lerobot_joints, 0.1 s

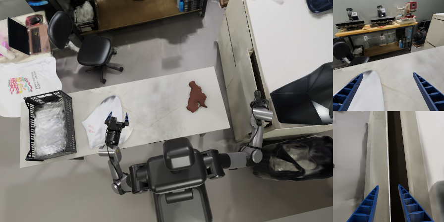R joints 3 -67 -33 -82 130 -63 67, 365 -712 104, 52 -41 -75, -8 -90 44, 39. L joints 4 30 31 -135 -120 -58 -76, 438 317 212, 94 -24 -25, -26 -96 -4, 101. Camera 11 -3 1570, 27 -1 -96, -18 -98 -4
{"right_j1.pos": 3.2, "right_j2.pos": -66.6, "right_j3.pos": -32.6, "right_j4.pos": -81.5, "right_j5.pos": 129.7, "right_j6.pos": -62.9, "right_j7.pos": 66.6, "right_grip.pos": 38, "left_j1.pos": 3.6, "left_j2.pos": 30.4, "left_j3.pos": 31.2, "left_j4.pos": -135.4, "left_j5.pos": -119.9, "left_j6.pos": -57.8, "left_j7.pos": -75.9, "left_grip.pos": 100}

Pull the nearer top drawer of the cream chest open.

{"right_j1.pos": 2.0, "right_j2.pos": -65.7, "right_j3.pos": -30.9, "right_j4.pos": -79.1, "right_j5.pos": 130.3, "right_j6.pos": -60.8, "right_j7.pos": 65.5, "right_grip.pos": 37, "left_j1.pos": 3.6, "left_j2.pos": 30.4, "left_j3.pos": 31.2, "left_j4.pos": -135.4, "left_j5.pos": -119.9, "left_j6.pos": -57.8, "left_j7.pos": -75.9, "left_grip.pos": 100}
